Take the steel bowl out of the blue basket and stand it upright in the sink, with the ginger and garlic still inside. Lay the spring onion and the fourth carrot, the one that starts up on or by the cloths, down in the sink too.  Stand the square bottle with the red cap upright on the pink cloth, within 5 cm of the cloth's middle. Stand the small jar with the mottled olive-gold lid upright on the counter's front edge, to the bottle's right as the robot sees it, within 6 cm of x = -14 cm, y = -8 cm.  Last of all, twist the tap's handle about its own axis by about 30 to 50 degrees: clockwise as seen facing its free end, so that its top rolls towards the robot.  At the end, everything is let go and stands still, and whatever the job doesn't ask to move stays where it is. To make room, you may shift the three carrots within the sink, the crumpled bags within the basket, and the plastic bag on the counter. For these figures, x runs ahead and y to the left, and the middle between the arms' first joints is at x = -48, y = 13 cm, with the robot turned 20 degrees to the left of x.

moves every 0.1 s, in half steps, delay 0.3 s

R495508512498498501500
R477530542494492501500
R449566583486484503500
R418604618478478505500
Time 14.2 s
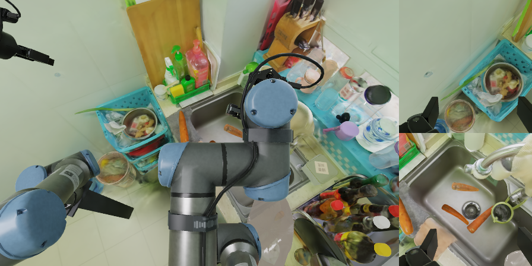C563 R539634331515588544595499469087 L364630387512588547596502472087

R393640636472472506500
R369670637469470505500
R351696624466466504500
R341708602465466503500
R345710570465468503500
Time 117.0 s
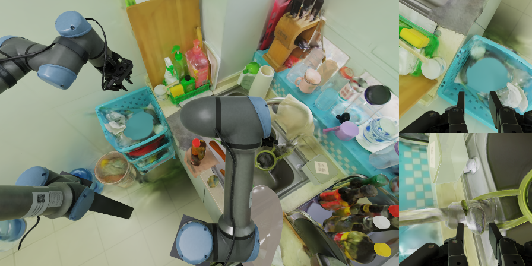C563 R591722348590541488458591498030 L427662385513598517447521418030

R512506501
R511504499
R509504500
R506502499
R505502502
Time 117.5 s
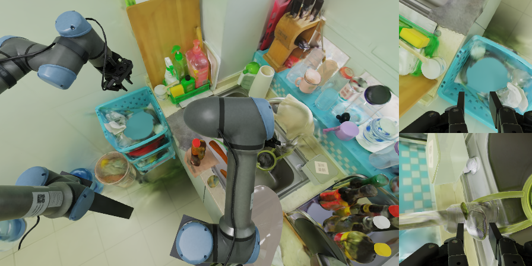C563 R594724348590541488458591498030 L427662385513598517447521418030

R505504502
R507504501
R506504499
R506502499
R504502500
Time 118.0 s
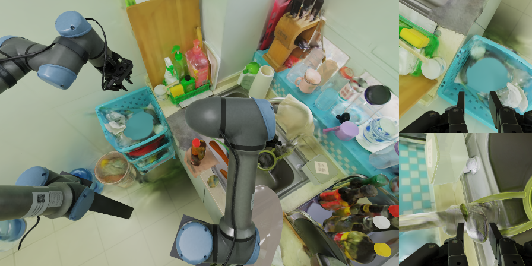C563 R596724348590541488458591498030 L427662385513598517447521418030

R505502502
R505502502
R505502502
R503500501512506498500
R502500499528512497500
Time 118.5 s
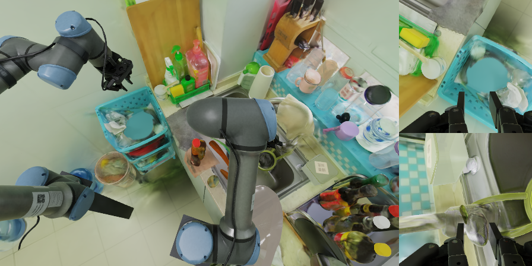C563 R597725347590541488458591498030 L427662385513598517447521418030

R502498499538516496500
R502498499540516495500
R502496499540516495500
R502498499540516495500
R501498497538516496500
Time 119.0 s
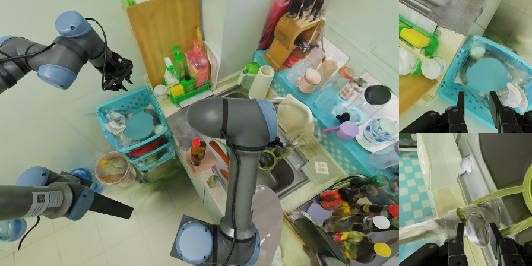C563 R597725347590541489461591516030 L427662385513598517447521418030

R501498497540516495500
R501498497540516495500
R500498500540516495500
R500498500540518495500
R500498500541518496500
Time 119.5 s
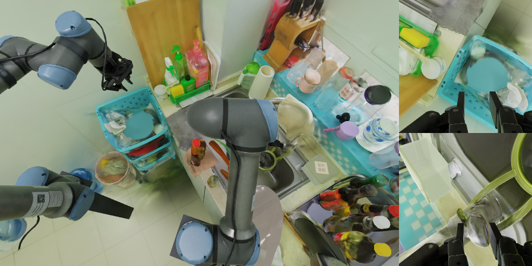C563 R598725347591541490469582548030 L427662385513598517447521418030

R500498500538516496500
R500500500537514497500
R499500498523508497500
R500500500511504499500
R500500500500500500526
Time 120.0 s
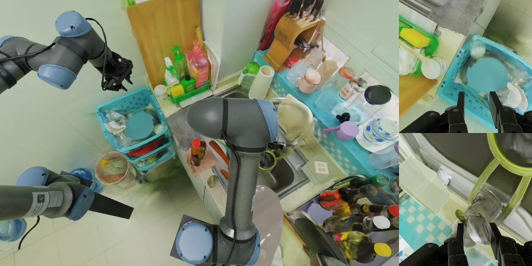C563 R598724347591540491480564575030 L427662385513598517447521418030

R501498502500500500526
R500500500500500500525
R500500500501500502513
hold
hold
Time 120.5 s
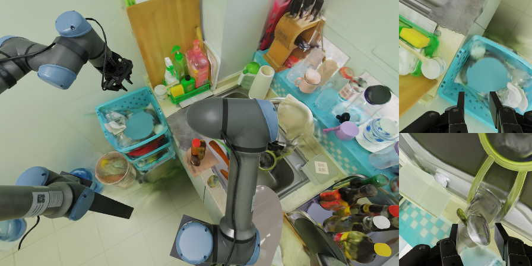C563 R598724347591540491482558579049 L427662385513598517447521418030

hold
hold
R483488502
R442460506
R408436510
R414438509
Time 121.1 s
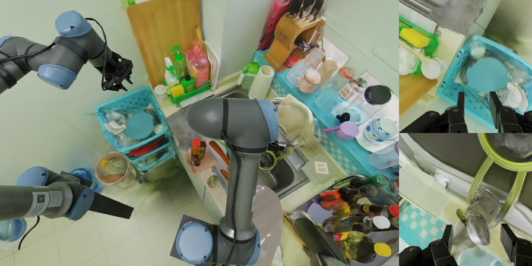C563 R598724347591540491482558579056 L427662385513598517447521418030

R455468505
R487492500
hold
hold
hold
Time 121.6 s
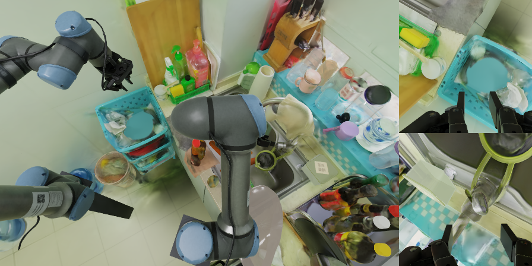C563 R584714348591540491482558580056 L427662385513598517447521418030

hold
hold
hold
hold
hold
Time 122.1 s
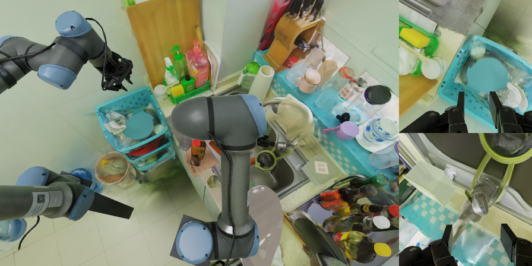C563 R584714348591540491482558580056 L427662385513598517447521418030

hold
hold
hold
hold
hold
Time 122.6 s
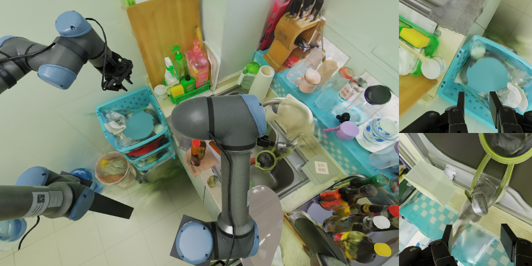C563 R584714348591540491482558580056 L427662385513598517447521418030

hold
hold
hold
hold
hold
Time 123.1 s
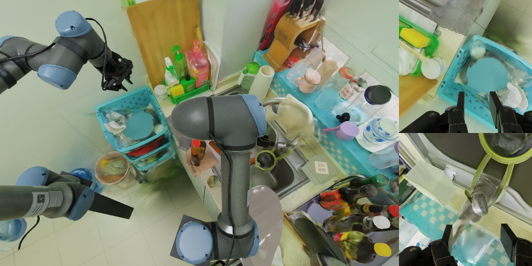C563 R584714348591540491482558580056 L427662385513598517447521418030

done
